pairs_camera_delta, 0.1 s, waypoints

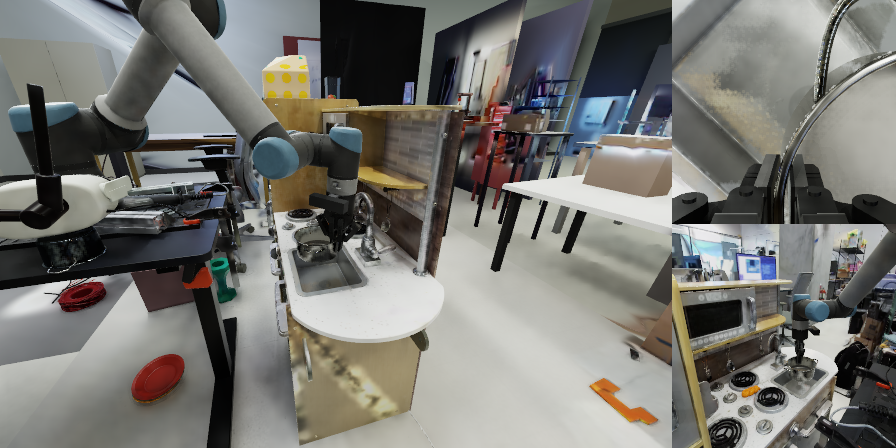R 0 58 715, -8 90 43, -89 -26 38, 6. Camera 405, 0 -92 -39

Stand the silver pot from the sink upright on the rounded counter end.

position x=+1 y=+0 z=+0 rotation rx=+0.0 ry=+0.1 rz=+0.0 grip=-6
